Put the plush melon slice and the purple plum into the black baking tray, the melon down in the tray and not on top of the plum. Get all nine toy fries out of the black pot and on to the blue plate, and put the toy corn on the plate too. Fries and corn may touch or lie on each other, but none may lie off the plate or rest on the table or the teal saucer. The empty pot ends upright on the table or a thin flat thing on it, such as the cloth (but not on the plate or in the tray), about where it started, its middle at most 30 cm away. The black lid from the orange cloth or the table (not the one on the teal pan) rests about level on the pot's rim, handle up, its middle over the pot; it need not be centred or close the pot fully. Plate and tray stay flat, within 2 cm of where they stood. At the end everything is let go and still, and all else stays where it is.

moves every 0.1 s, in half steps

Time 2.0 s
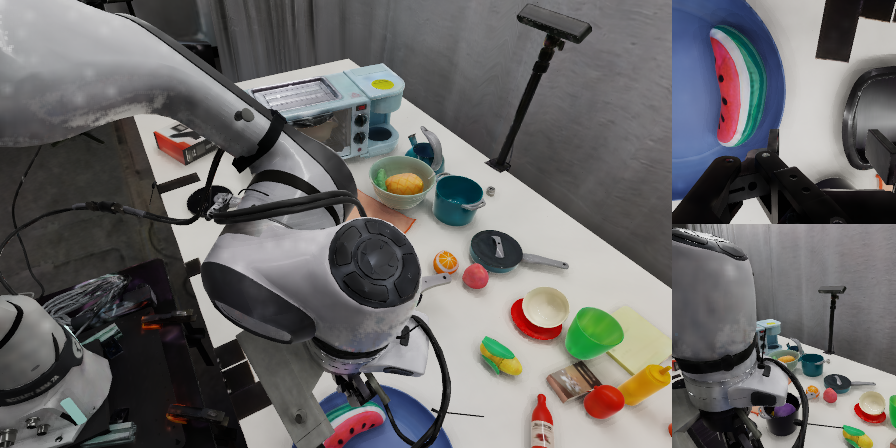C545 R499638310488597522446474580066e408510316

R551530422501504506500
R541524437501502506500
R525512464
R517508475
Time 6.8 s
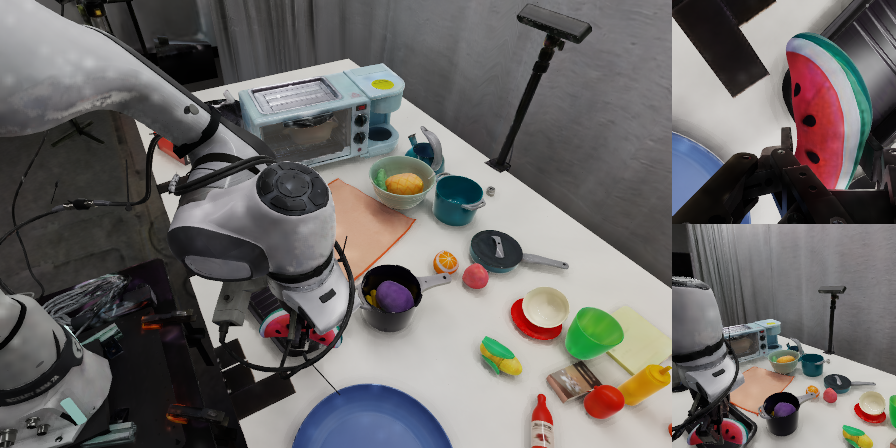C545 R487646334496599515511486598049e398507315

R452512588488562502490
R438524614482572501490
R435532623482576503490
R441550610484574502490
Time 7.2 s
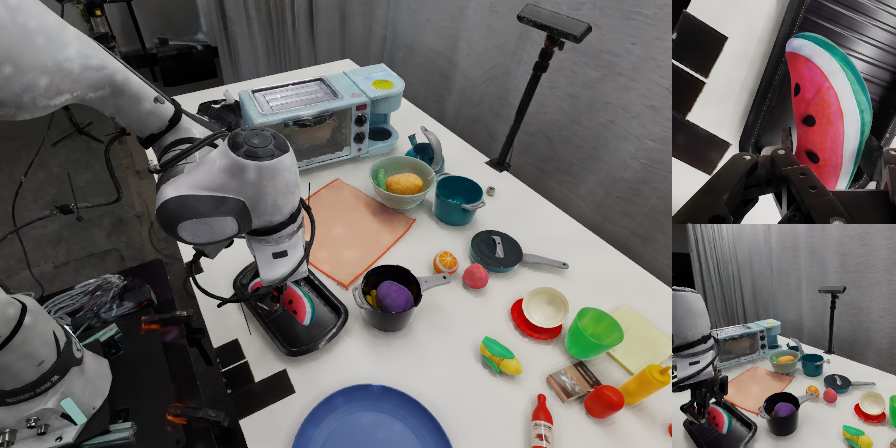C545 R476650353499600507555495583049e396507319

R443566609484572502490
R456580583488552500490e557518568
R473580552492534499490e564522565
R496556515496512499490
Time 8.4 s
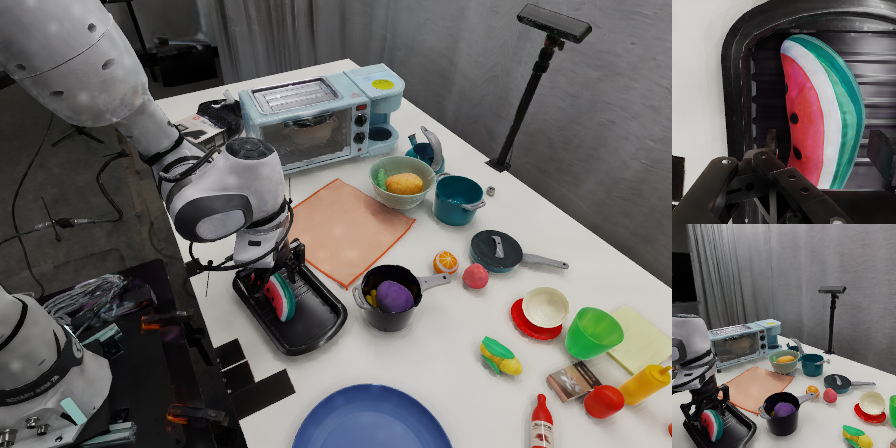C545 R469667367500600500578500563068e407511332

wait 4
R502484500
R504466499
R537438492500502500500
R569422486
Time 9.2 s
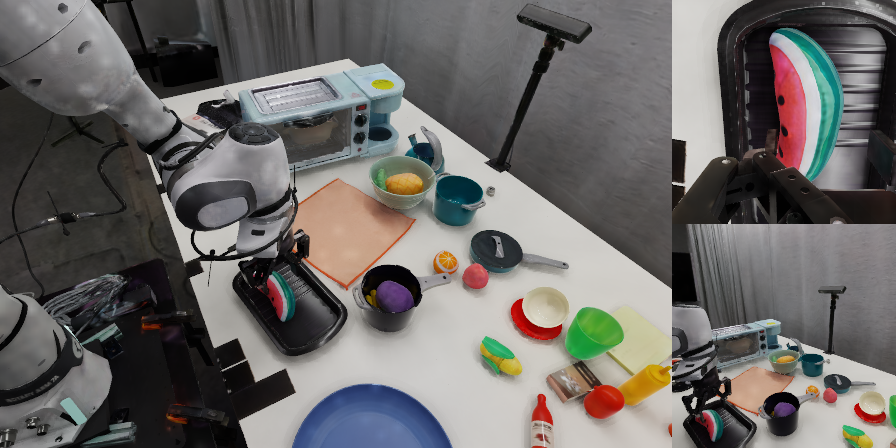C545 R472660367500600501578500562068e404509329

R604428479498504500500
R614442481498506500500
R623458482
R625462482498504502500
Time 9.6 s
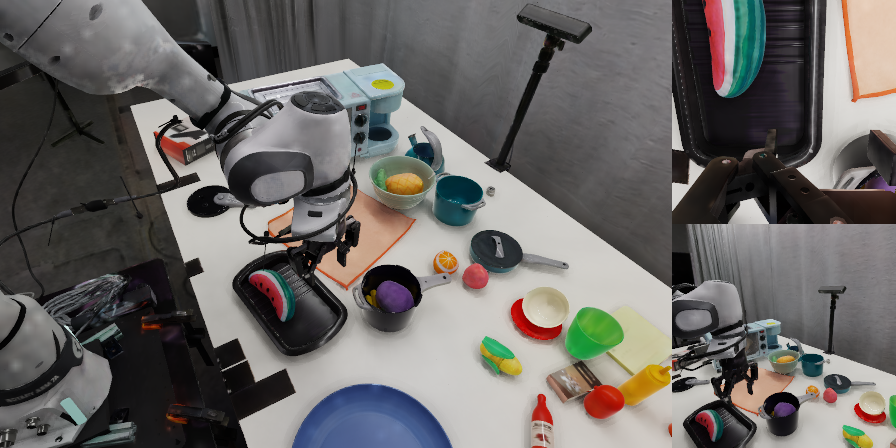C545 R499646363500600500580500559068e409511329

R623462482500506502500
R621464482500506500500
R599472485
R581478488498504502500
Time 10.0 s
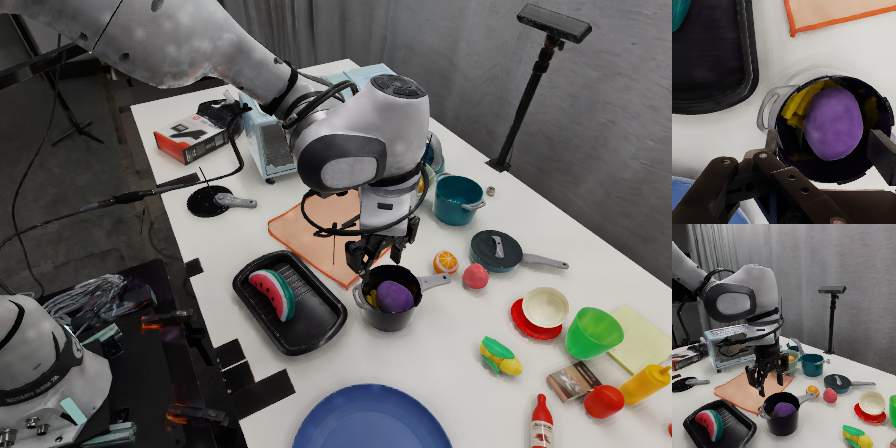C545 R522639359500600500583500556068e420516332

R552484494
R534488495
R512496496
hold
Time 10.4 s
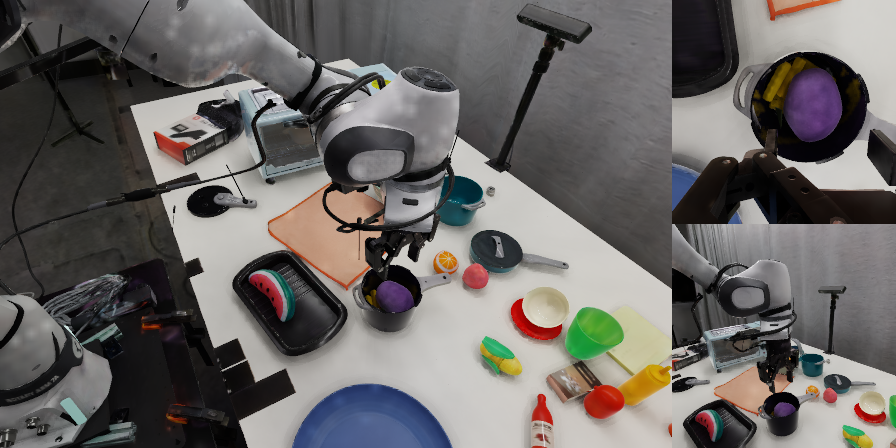C545 R528638359499600500583501556068e424518333

hold
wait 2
R500512500
R500524500
R502548500
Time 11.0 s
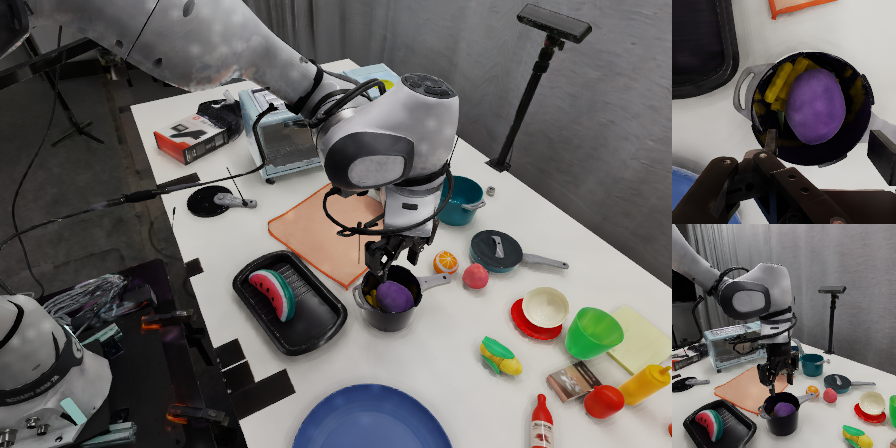C545 R528641358499600500583501556068e425520334

R502562500
R502568500
R502566500502498498500
R502560500
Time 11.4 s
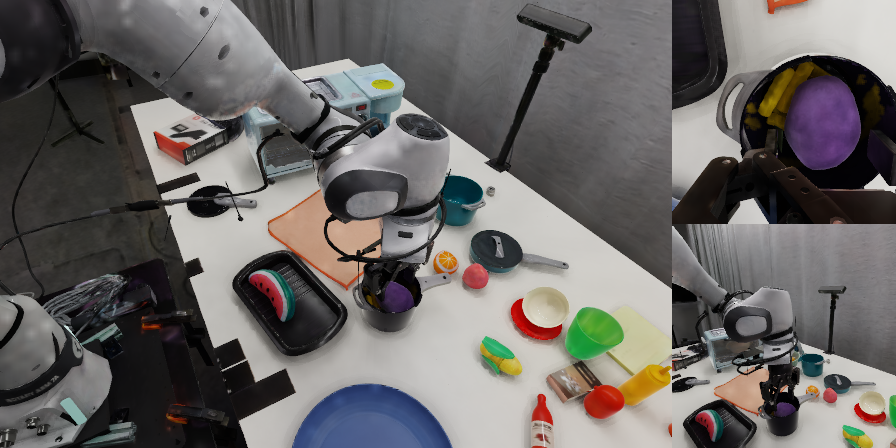C545 R528655358499600500583501556068e431524337

R502558498
R502540500
R502524502
R500506502
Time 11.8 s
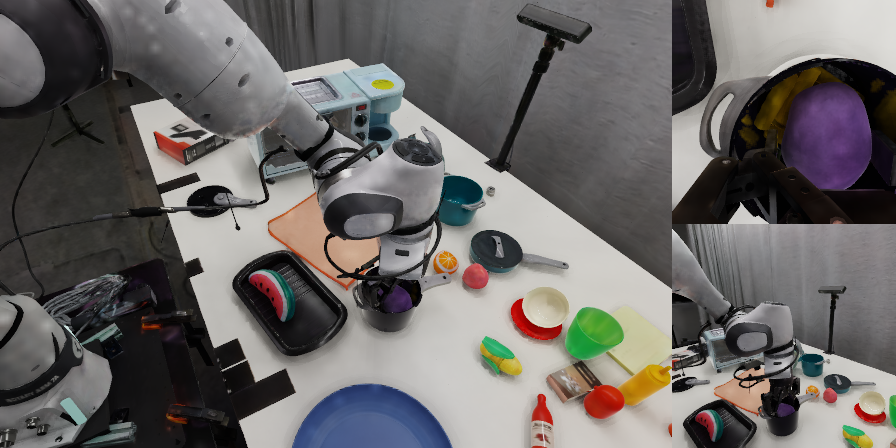C545 R528662358500600500583500556068e434527338

hold
hold
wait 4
R500500500500500500460
R500500500500500500460
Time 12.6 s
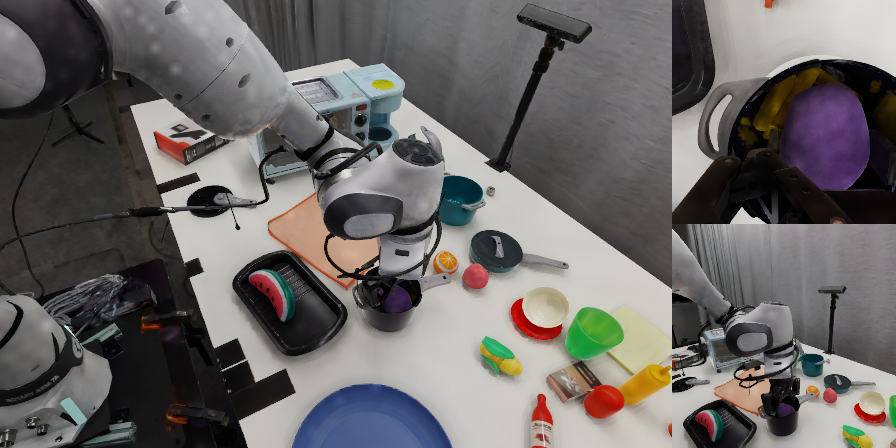C545 R528662358500600500583500556060e434527338

R500500500500500500460
R500500500500500500460
R498500500500500500460
R498500500500500500460
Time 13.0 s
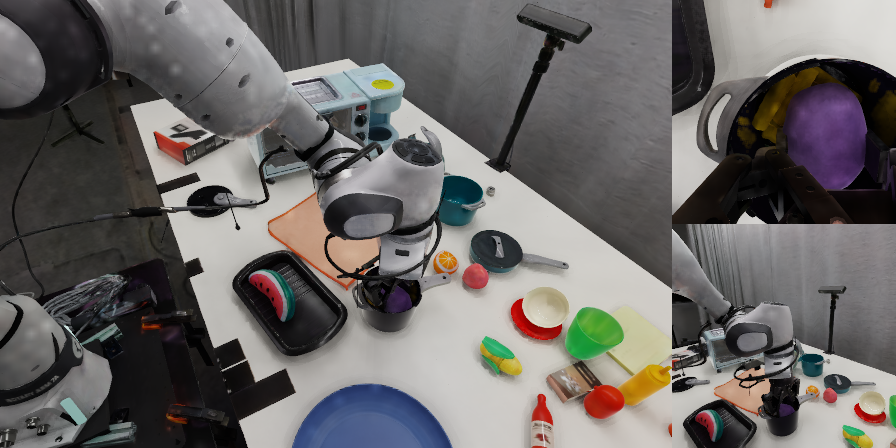C545 R528662358500600500583500556056e434527338

R500500500
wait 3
R500486500
R500472500
R490434498500506500490
R483408494498514500490
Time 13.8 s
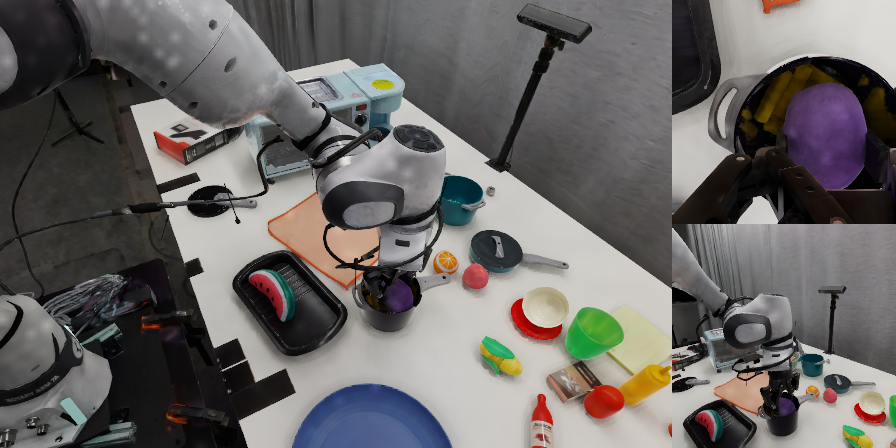C545 R527654358500600501585499553056e429523336

R452400489498540500490
R430412488498562500490
R413446485498570500490
R415466484498574500490
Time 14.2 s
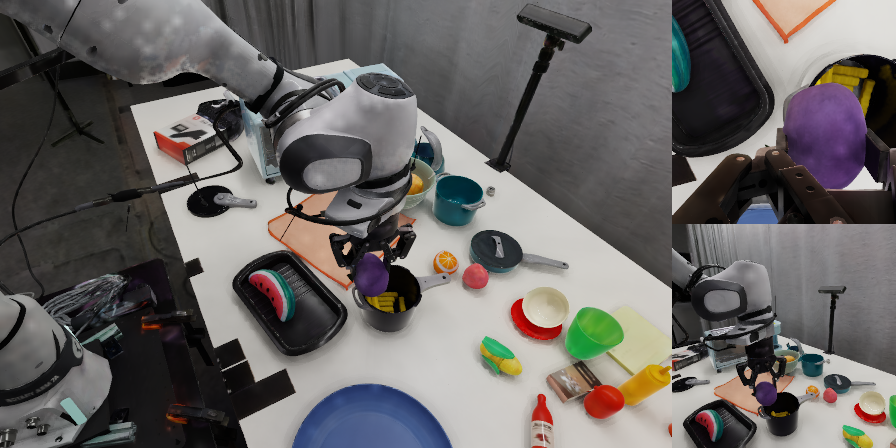C545 R513637356500600501600500509056e413512329

R416492482498578500490
R417502484498578500490
R415532486498574498490
R419554486498572498490
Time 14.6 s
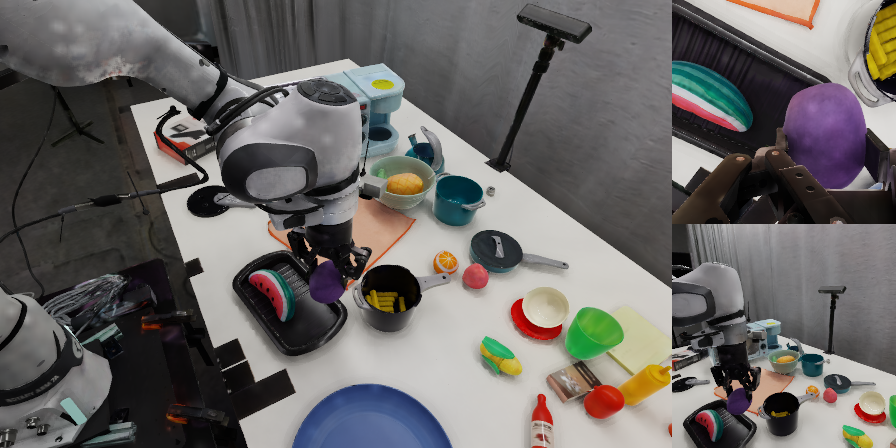C545 R495641353499600500588501453056e403509324

R444588490500552498490
R467600497500532498490
R492592501500518500490
R499574504500506500490
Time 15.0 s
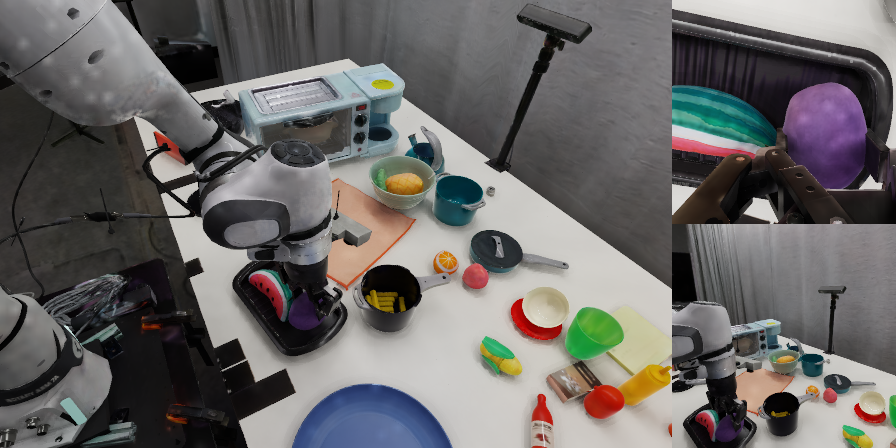C545 R488660351500600500576500435056e409511328

R505540503
R504522501
R502510502500500500521
R502504502500500500521
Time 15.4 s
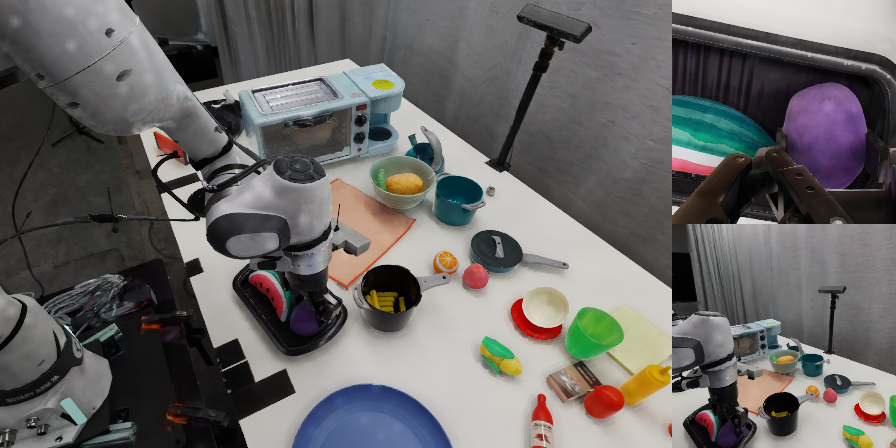C545 R488665351500600500576500435059e413513331

R502502502500500500521
R504500501500500500514
hold
hold
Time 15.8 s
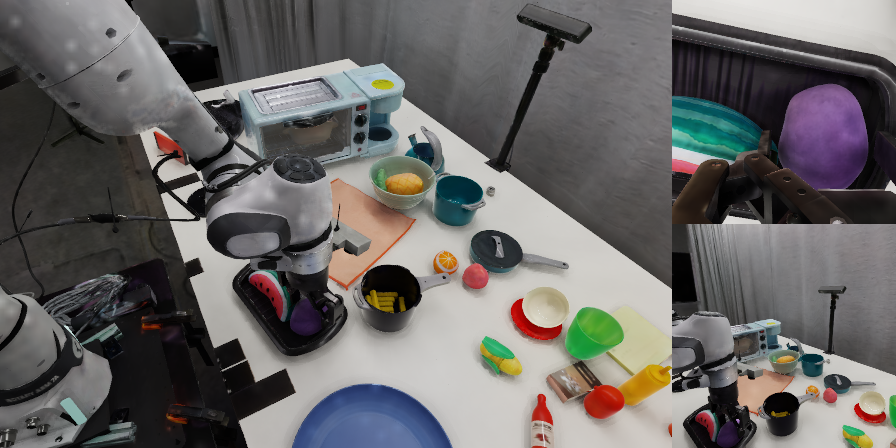C545 R488664352500600500576500435077e413513331

hold
hold
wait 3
R500486500
R500472500
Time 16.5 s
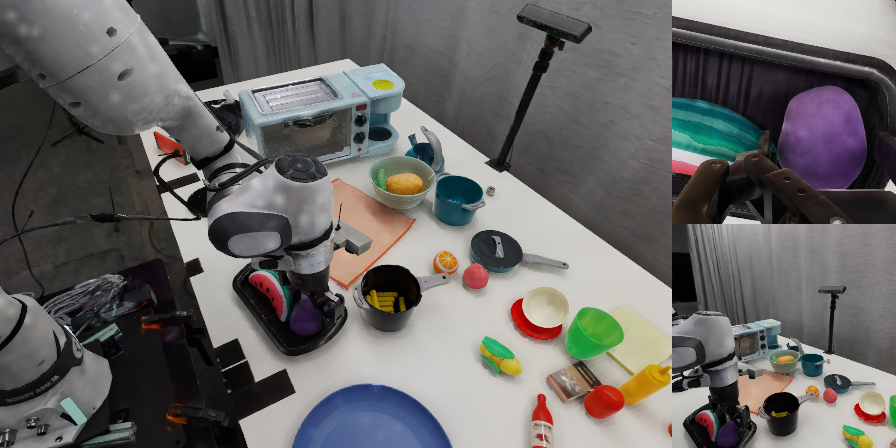C545 R489663352500600500576500435077e413513331

R507440503497502505500
R513422504491506509500
R537430519479512523500
R555452530468516533500
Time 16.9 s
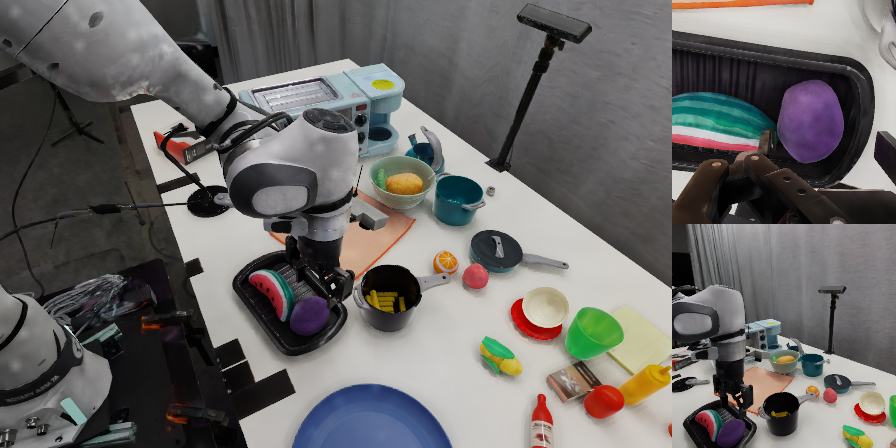C545 R493649354488599492571503430077e411512330

R575472540463518540464
R579474541464518542464
R574464536466520541467e612618601
R574460538464522542477e618654598
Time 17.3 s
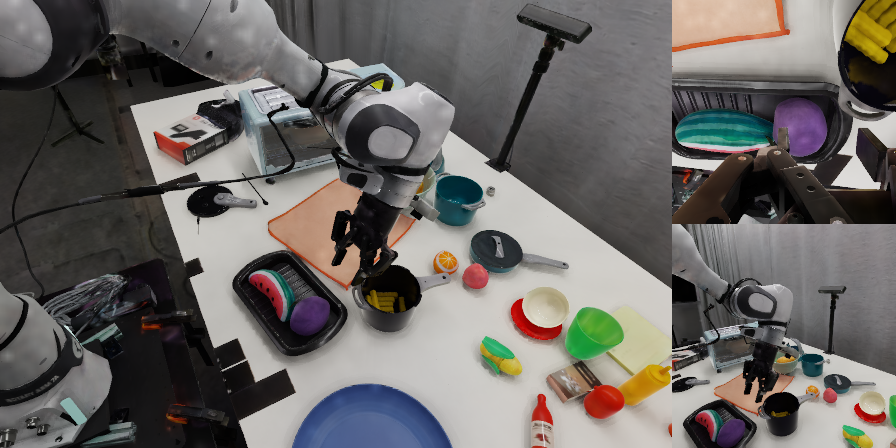C545 R506644361460588473561503421049e431530347

R566466539465518537486e611674583
R562470535469516537500e615702556
R548472525476512528500e595682530
R535476521481510523500e580670508
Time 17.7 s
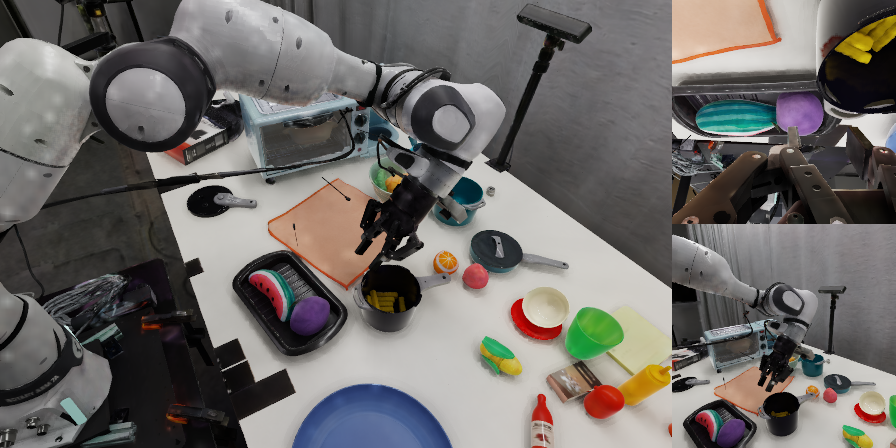C545 R515641366443575465554501416040e446554356

R520484515488506514500e549616501
R509492507493502505500e524560498
R506494499
R502492498
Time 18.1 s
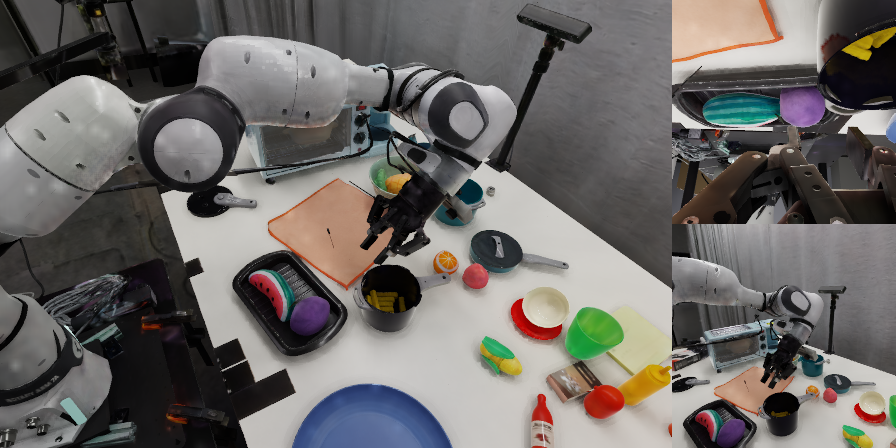C545 R516640368439571463552501415040e452567356

R502496498
R501502496
R501500496
hold
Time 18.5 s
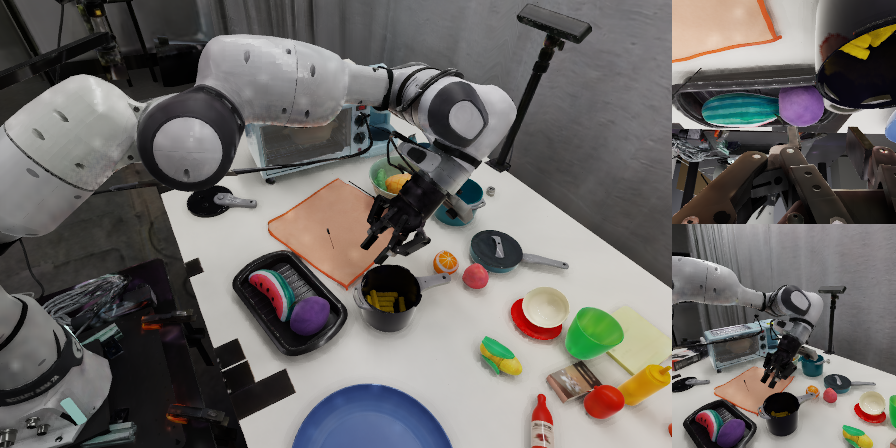C545 R516640368440571463552500415040e452567356

hold
hold
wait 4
R499508496
R499518494
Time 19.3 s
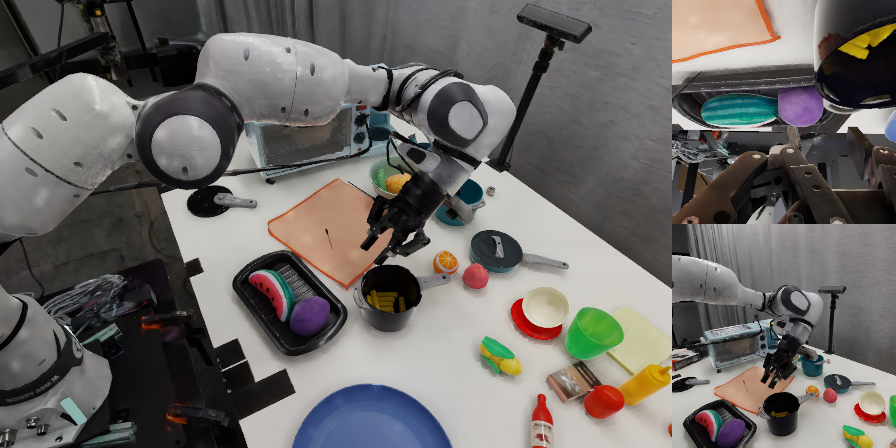C545 R516640367440571463552500415040e452567356

R497540494
R498556498
R500562500e497532521
R500558502e497538521
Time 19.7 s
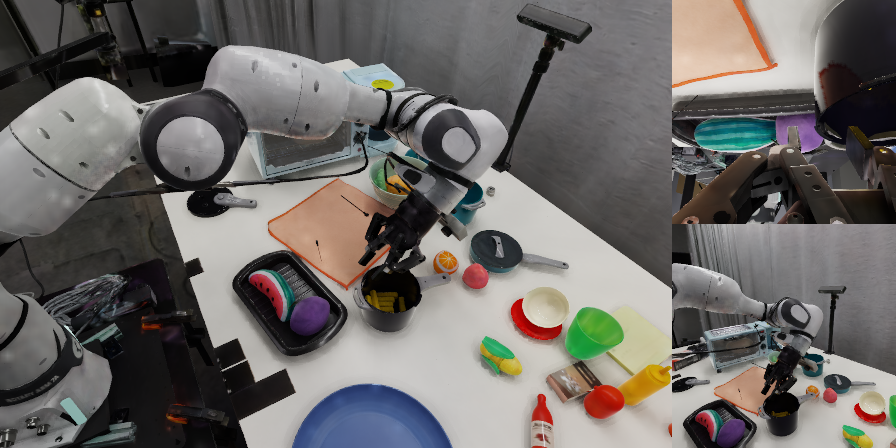C545 R516652366439570463552500415040e452570358

R503536504
R503520504
R504506499
hold
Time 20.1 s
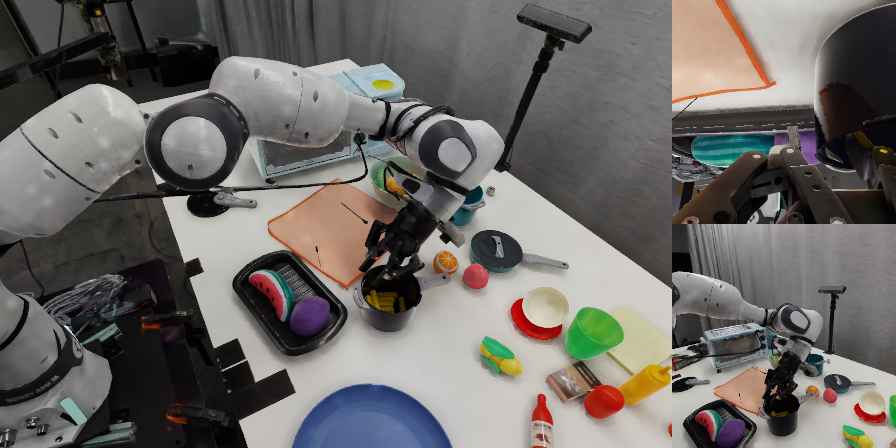C545 R516655366440570463552499415040e451573359

R501502504
hold
hold
hold
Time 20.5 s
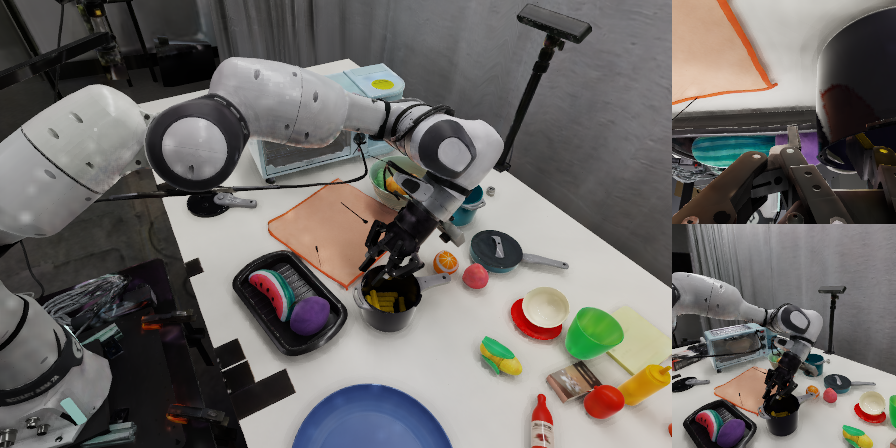C545 R516656367440571463552500415040e451573359

hold
hold
hold
hold
hold
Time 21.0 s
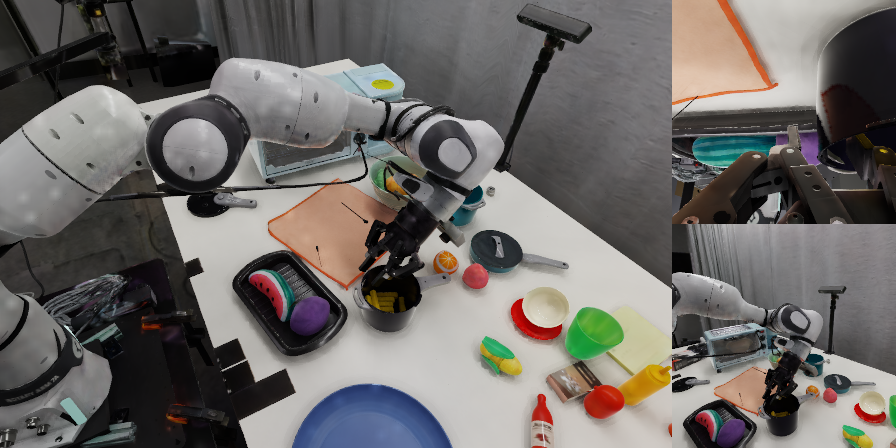C545 R516656367440571463552500415040e452573359

R500500500500500500460
R500500500500500500460
R500500500500500500464
R500500500500500500474
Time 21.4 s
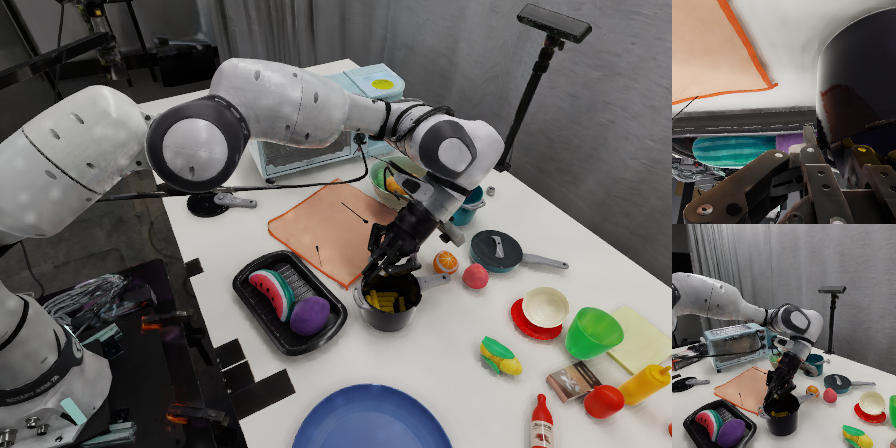C545 R516656367440571463552500415012e452573359

R500500500500500500483
R500500500500500500492
R500500500500500500493
R500500500500500500493
